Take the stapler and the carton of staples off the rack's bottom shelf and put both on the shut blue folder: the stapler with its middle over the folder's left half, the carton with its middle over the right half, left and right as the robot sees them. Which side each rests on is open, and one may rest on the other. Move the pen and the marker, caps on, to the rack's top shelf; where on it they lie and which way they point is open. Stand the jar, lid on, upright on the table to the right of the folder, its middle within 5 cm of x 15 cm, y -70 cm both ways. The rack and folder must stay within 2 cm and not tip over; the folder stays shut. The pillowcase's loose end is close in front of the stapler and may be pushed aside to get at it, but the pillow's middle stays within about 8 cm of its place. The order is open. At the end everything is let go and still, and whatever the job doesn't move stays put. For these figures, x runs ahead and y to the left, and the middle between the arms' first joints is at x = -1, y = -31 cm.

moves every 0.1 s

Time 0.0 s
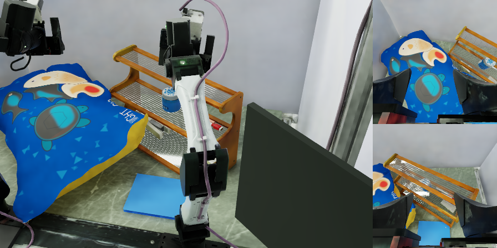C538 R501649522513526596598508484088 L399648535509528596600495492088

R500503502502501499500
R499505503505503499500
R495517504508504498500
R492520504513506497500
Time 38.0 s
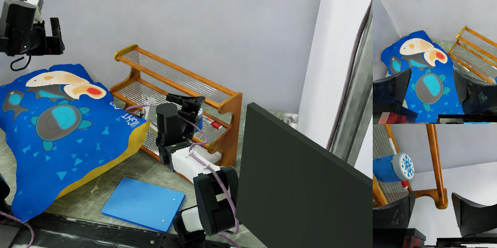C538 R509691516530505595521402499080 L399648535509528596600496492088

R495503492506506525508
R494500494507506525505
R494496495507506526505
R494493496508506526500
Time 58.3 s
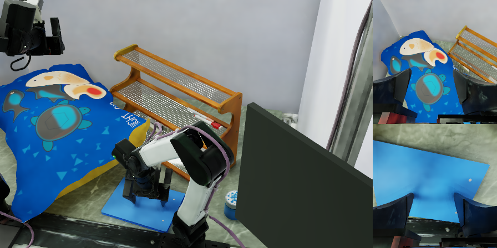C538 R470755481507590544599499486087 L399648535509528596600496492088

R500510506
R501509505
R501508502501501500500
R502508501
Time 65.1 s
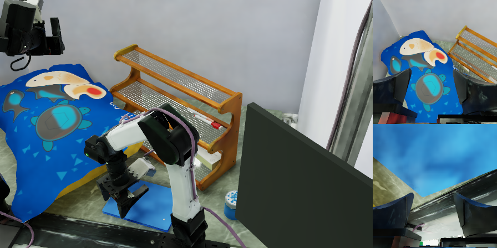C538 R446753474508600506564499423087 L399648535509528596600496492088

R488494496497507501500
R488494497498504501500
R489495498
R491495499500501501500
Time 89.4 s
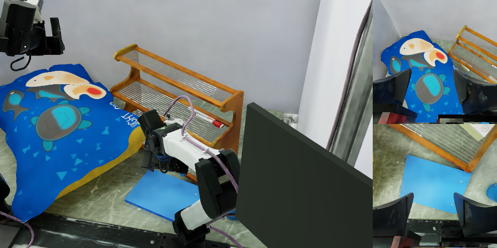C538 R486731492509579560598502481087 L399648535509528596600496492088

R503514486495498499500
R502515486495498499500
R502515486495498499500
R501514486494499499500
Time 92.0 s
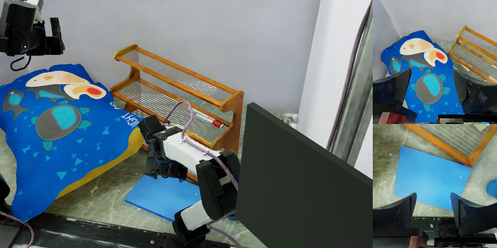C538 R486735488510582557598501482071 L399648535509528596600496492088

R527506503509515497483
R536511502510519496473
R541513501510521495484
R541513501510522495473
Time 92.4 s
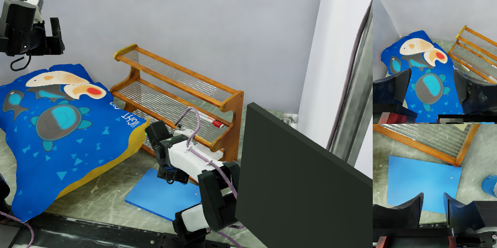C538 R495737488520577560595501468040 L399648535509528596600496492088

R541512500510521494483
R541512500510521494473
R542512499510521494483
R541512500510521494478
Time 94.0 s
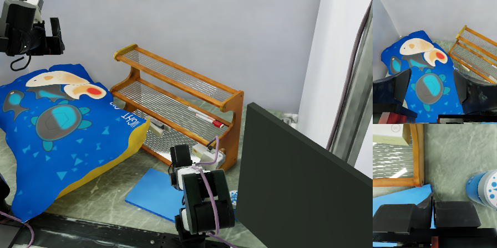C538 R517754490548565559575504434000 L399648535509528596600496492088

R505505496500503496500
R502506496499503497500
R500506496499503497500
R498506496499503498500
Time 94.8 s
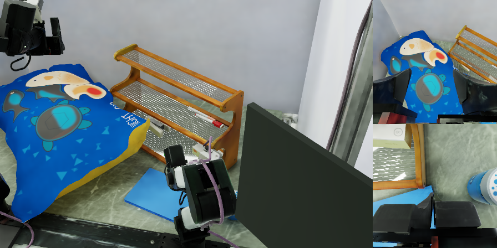C538 R516753491553561559573502432000 L399648535509528596600496492088

R496506495497499501500
R497506495497499501500
R497506495496499501500
R497506495496499501500
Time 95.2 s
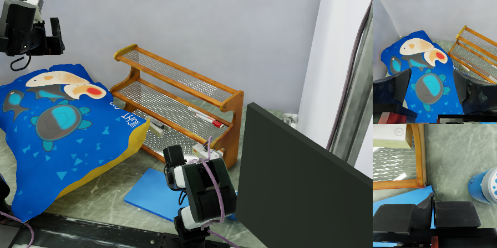C538 R516753491553561559573503431000 L399648535509528596600496492088

R498506495496499501500
R498506495496499501500
R498506495497499501500
R495506495497498501500
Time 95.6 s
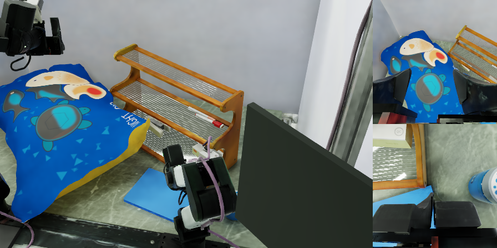C538 R515753491553561558573503431000 L399648535509528596600496492088

R492506497496498500500
R489506497496498500500
R488506498496498500500
R488507498496498501500
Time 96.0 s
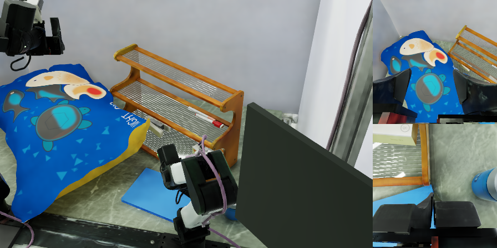C538 R513753492553561559574500433000 L399648535509528596600496492088

R488507497497499502500
R490507497497499502500
R490506497497499502500
R494503495496498502500
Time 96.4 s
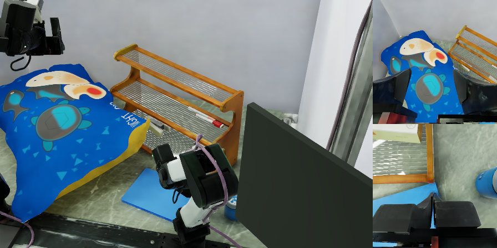C538 R510753493553561559574500433000 L399648535509528596600496492088

R497500493495497501500
R498494491494496501500
R499489490493495500500
R488486494497495501500
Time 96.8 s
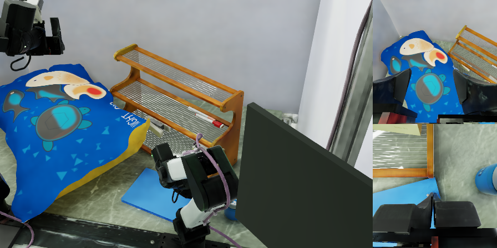C538 R509753490549566556576498436000 L399648535509528596600496492088

R478482501502495501500
R465483508505494502500
R461486510507495502500
R466488511507498502500
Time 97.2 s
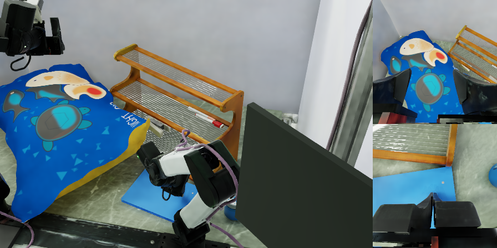C538 R496751490540569561584500445000 L399648535509528596600496492088

R466489511508498501500
R466488513509497501500
R466486515510497501500
R465486515509496501500
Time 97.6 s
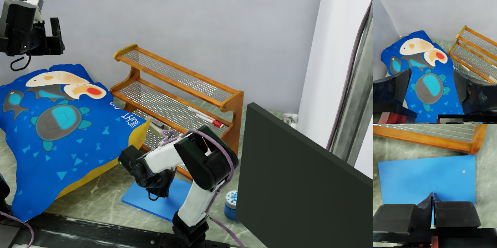C538 R483752490533570563588502452000 L399648535509528596600496492088

R463485516510496501500
R464485516510495501500
R462486517510495501500
R461486518510495502500
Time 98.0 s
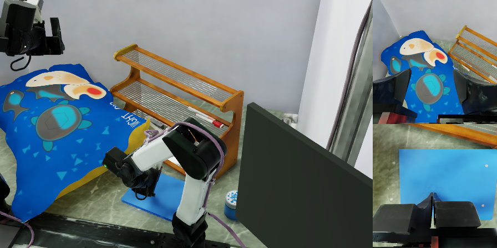C538 R471752490526570566592503460000 L399648535509528596600496492088

R459485519511495503500
R456484519511494504500
R455484519511494505500
R457484519511494505500
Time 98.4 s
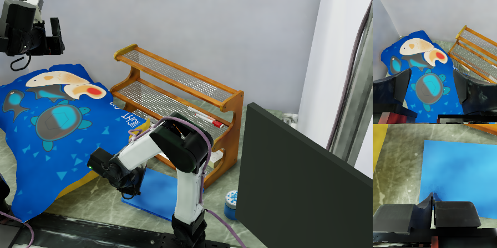C538 R458751492518570569594507468000 L399648535509528596600496492088

R469485518510496504500
R473485516509496503500
R476486515509497502500
R474486514508496501500
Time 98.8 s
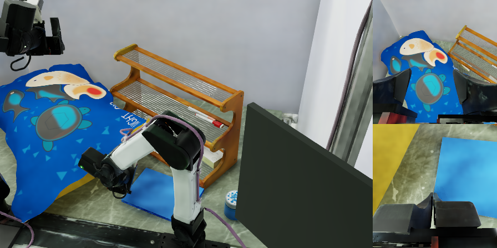C538 R450751493513569571596510472000 L399648535509528596600496492088

R476487514508496501500
R481486514508497501500
R484487513507497501500
R487487512507498501500
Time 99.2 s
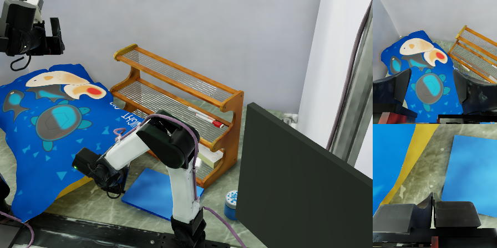C538 R446751493510569572596511476000 L399648535509528596600496492088

R487488512507498501500
R487488511506498500500
R486489510506497500500
R487489510506498500500
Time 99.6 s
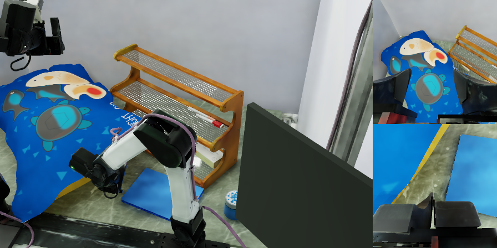C538 R443751493509568572597511478000 L399648535509528596600496492088

R491489510506498500500
R493489510506499501500
R495488511506500501500
R495488511506500501500
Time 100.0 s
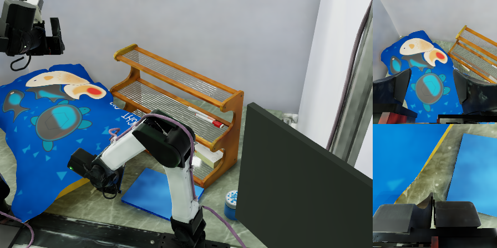C538 R442751493509568572597510479000 L399648535509528596600496492088

R495488511506500501500
R495488511506500501500
R495489510506500501500
R498491509505501501500
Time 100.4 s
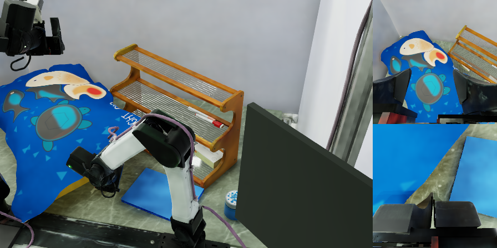C538 R440750494507567574597512480000 L399648535509528596600496492088

R501493507504501500500
R502495504
R501497502
R501498501
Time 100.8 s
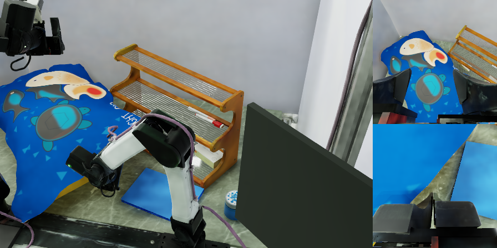C538 R441749496508565576597512480000 L399648535509528596600496492088

R500498500
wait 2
R505500494496498498500
R511502489493495495500
R523503480488490490500
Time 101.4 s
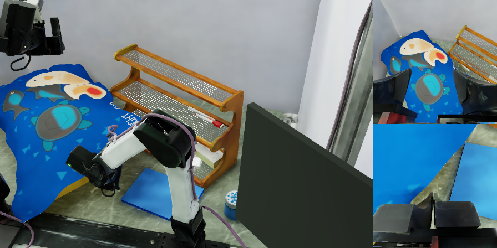C538 R441748495507565576598510482000 L399648535509528596600496492088

R532506471483485486500
R541510470482481483500
R548515472481478479500
R549518478483475478500
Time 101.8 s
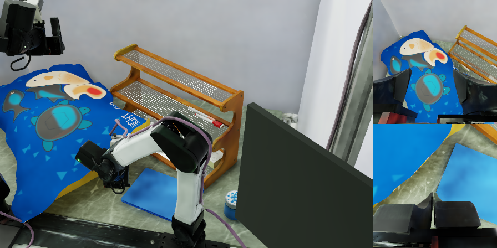C538 R450745491504571570600498496000 L399648535509528596600496492088

R546517484485473479500
R544516486486471480500
R541515487487470481500
R538514488488470482500
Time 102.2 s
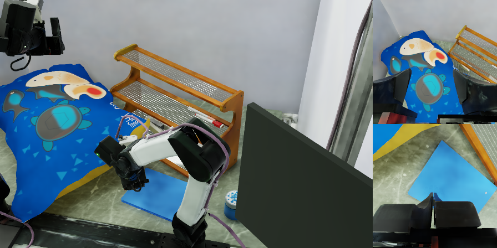C538 R463746489503576565596481518000 L399648535509528596600496492088

R537515488488470483500
R538515487487470483500
R538516486486469483500
R538516485486469482500
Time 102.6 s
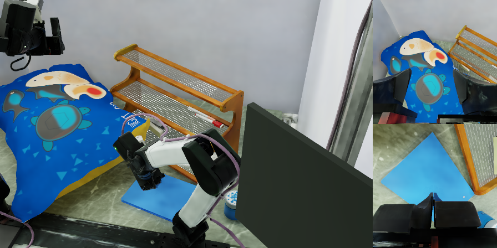C538 R475746489501579561586468540000 L399648535509528596600496492088

R539518483485469482500
R539519481485469482500
R538519482484469482500
R536518482485468483500
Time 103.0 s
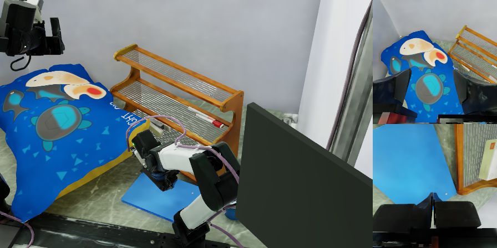C538 R488746488502583556569458560000 L399648535509528596600496492088

R534518483484468483500
R534518483485468484500
R532518483485468485500
R520518483486474490500
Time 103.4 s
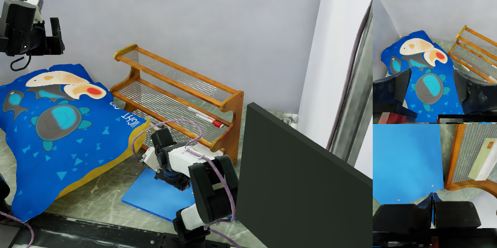C538 R501746487505586550546453575000 L399648535509528596600496492088

R515518484487475492500
R511518485487477494500
R512518486488479494500
R510518486489483496500
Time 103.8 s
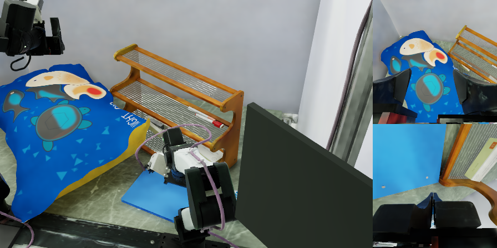C538 R508746487507588547529453584000 L399648535509528596600496492088

R505519487490485498500
R502519487491488500500
R502519488491490501500
R501519488492491501500
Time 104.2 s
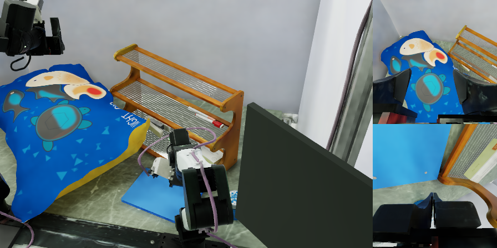C538 R511747487508589545519454587000 L399648535509528596600496492088

R501519489492491502500
R500520489492491502500
R497518490493493503500
R493518490494494504500
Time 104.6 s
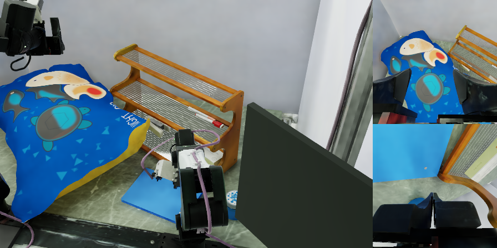C538 R514747487509589544514455588000 L399648535509528596600496492088

R491517490494495505500
R491517490494496506500
R491517490495497506500
R491517490495498506500
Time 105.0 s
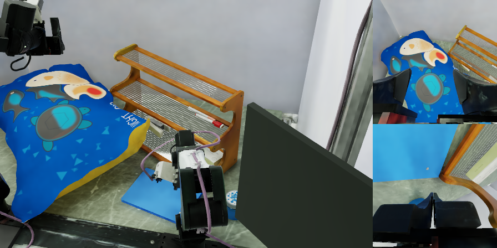C538 R514749486508590542512457589000 L399648535509528596600496492088

R492514491495498506500
R493508496497499505500
R495503499499499503500
R497502500
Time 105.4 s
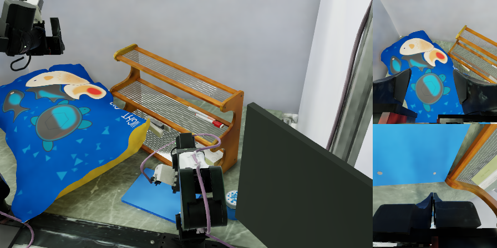C538 R512751484503591540513460591000 L399648535509528596600496492088

hold
hold
hold
R505503506502501500500
R510506512504502500500
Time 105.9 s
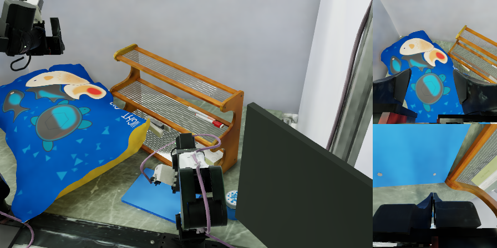C538 R512752485503591541513459590000 L399648535509528596600496492088

R512511514504502500500
R513513514504502500500
R509511513504501500500
R508509511503500500500
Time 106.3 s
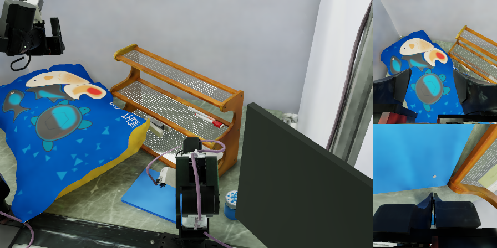C538 R516758486504592540517460590000 L399648535509528596600496492088

R504505508
R502502505502500500500
R499500503501501500500
R497499503501502500500
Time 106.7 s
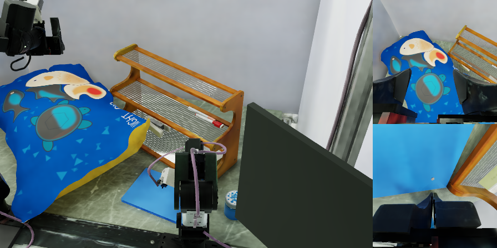C538 R516759487504591541517459590000 L399648535509528596600496492088

R495499503501503500500
R494498505501505499500
R494497506501505498500
R496496507501505498500
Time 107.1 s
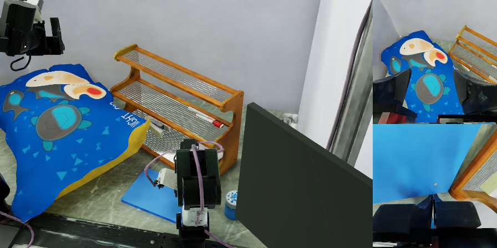C538 R514760487505592540517460590000 L399648535509528596600496492088

R496494509502505498500
R493493509502504499500
R490493510502503500500
R489493510503503501500
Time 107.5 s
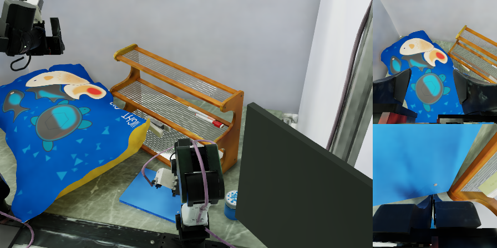C538 R512760488507592539517460590000 L399648535509528596600496492088

R492493510503503501500
R492493510503503501500
R491493510502502501500
R491493510
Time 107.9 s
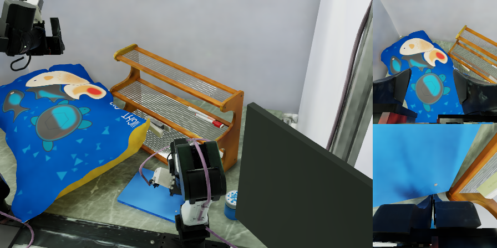C538 R511760489508591540518460590000 L399648535509528596600496492088

R492493509
R493494507501501502500
R494495506500499502500
R494495506
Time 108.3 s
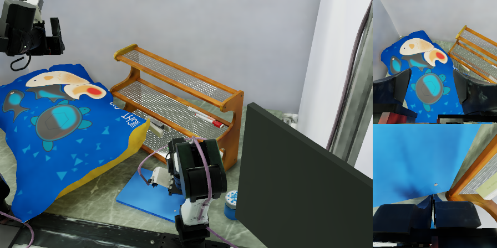C538 R510760489508592539518460590000 L399648535509528596600496492088

R494495505
R495495505
R495495505
R495495505
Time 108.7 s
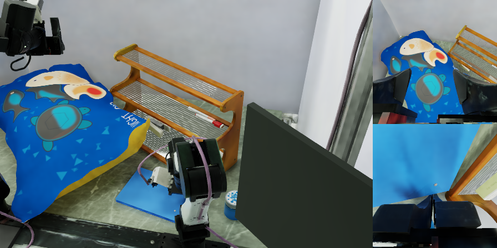C538 R509760489507592539518460590000 L399648535509528596600496492088

R495495504
R497495504
R499496502
R501498501
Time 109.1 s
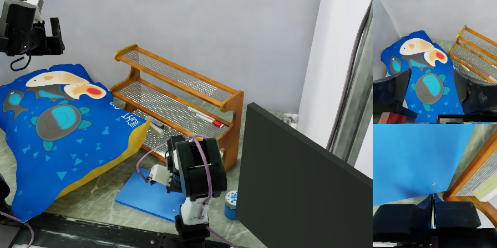C538 R508759490505592539517460590000 L399648535509528596600496492088

R502499500
R502499500
R502499500
R502499500
R502499501
hold
R502497498
R503496496499500499500
R504490494498500499500
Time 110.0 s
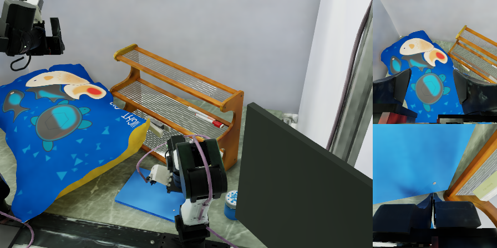C538 R508758490505592539517461590000 L399648535509528596600496492088

R505485493497499499500
R502482494498504501500
R499483494499508503500
R493489493499516507500
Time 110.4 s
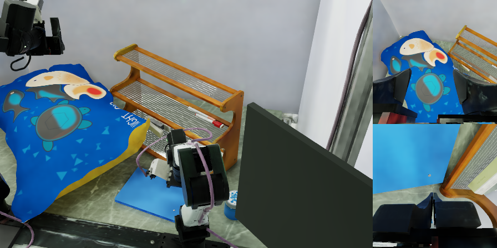C538 R508753490505592539522461589000 L399648535509528596600496492088

R488494492500522509500
R483496493501526511500
R481497494502528511500
R481498494502530512500
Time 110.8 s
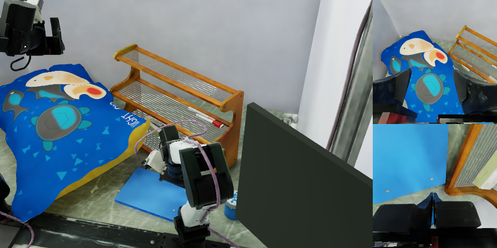C538 R501751489503592540543463582000 L399648535509528596600496492088

R480499494502531512500
R480500494502531512500
R479499495502530512500
R479499496502530512500
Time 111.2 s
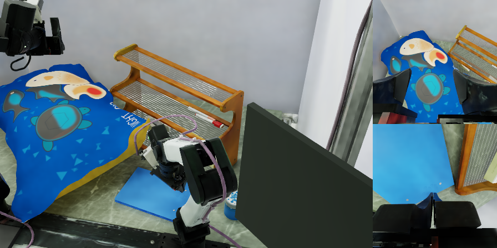C538 R494750487502592540567469568000 L399648535509528596600496492088

R479499496502530512500
R479499497502530512500
R479499497502530512500
R479498497502530512500
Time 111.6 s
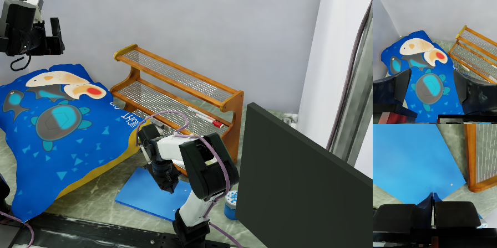C538 R486749486501591541585478548000 L399648535509528596600496492088

R479498498503530512500
R479498498503530512500
R480498498503529511500
R479499499503529511500
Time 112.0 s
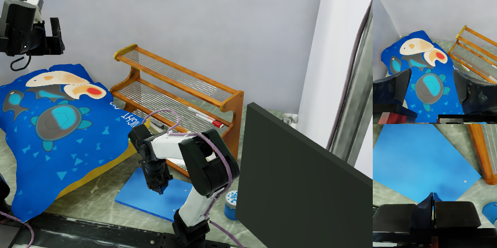C538 R478748485499591542596489525000 L399648535509528596600496492088

R479499500503529511500
R477500503503529512500
R476500506503529513500
R474501510503529514500
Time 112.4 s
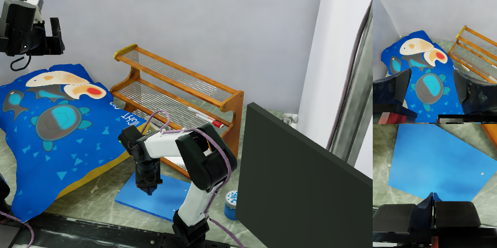C538 R470748485499591542600501501000 L399648535509528596600496492088

R472501512504529514500
R470500515505529515500
R470499515506528515500
R478498514506521511500
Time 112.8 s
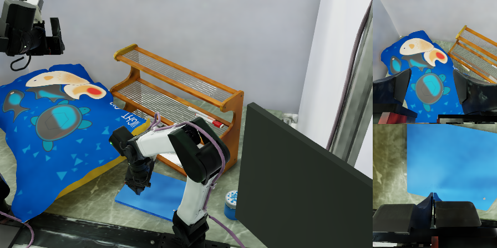C538 R461749486498590543596514477000 L399648535509528596600496492088

R481499514505520510500
R483500513504519509500
R483500512504518509500
R488500510504513506500
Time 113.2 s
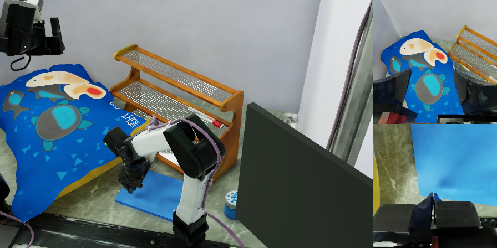C538 R456749488496590544590522462000 L399648535509528596600496492088

R490500509504512505500
R492499510504511504500
R491500510504510504500
R491500509504510504500
